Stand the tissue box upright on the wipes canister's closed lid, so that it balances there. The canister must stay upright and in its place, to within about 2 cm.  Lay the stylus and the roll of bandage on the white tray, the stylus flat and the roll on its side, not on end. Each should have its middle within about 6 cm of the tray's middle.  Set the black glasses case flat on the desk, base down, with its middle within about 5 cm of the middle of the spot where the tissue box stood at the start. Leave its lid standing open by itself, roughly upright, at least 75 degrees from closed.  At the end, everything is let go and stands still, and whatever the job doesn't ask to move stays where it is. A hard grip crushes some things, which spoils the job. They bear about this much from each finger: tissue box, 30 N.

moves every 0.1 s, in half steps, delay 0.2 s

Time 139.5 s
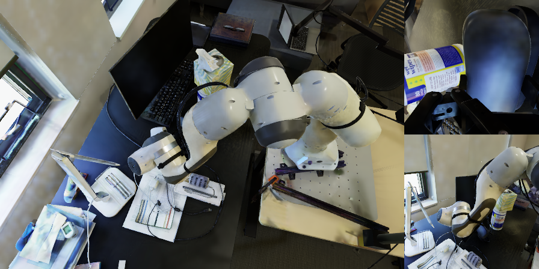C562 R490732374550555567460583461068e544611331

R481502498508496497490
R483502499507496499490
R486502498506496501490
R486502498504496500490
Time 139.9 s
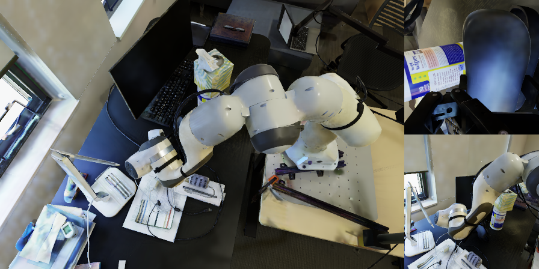C562 R490732374551552568462585463068e542615330

R488502497
R493504497
R496502498
hold
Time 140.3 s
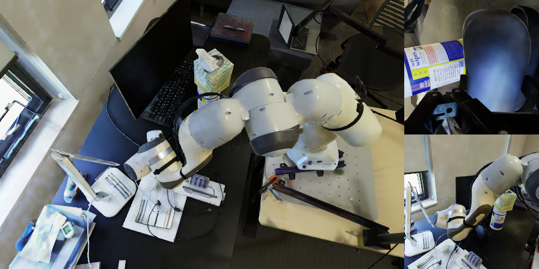C562 R488732374550551570463586464068e542616329

hold
hold
hold
R504502497
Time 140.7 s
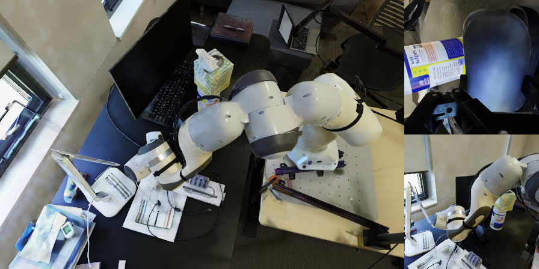C562 R487732374550550571463586465068e542617328

R504502497
R502506496499502502520
R501512494499502502520
R499518493499502502520
R497522492499502502513
